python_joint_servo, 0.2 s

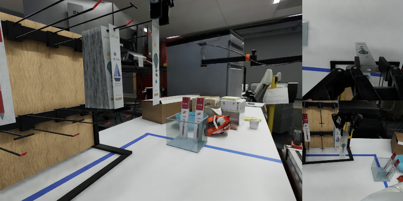R joints 17 -36 1 -141 0 106 12, 348 116 393, 1 1 -100, -11 99 1, 33. Camera 191 398 267, 54 -83 -13, -84 -54 -2
arm.servo_j([0.293, -0.628, 0.023, -2.456, 0.007, 1.845, 0.204])
arm.gripper.move(0.033)

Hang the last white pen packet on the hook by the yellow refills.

arm.servo_j([0.294, -0.556, 0.045, -2.394, 0.005, 1.847, 0.235])
arm.gripper.move(0.000)
